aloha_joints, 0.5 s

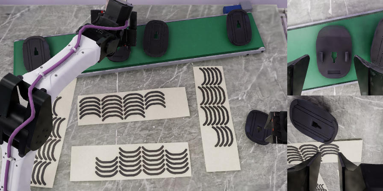R joints -16 77 61 -69 10 77, 221 -361 120, 4 -19 -98, -100 6 -6, 31. L joints -28 128 107 -25 -21 -19, 532 79 105, 75 1 -66, 0 -100 -1, 78. Camera 2 -5 863, 39 -1 -92, 3 -100 2
[-0.490, 2.235, 1.868, -0.429, -0.370, -0.333, 0.91, -0.274, 1.339, 1.059, -1.200, 0.172, 1.352, 0.36]

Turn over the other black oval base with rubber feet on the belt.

[-0.490, 2.235, 1.868, -0.429, -0.370, -0.333, 0.92, -0.147, 1.120, 0.862, -0.941, 0.319, 0.993, 1.00]
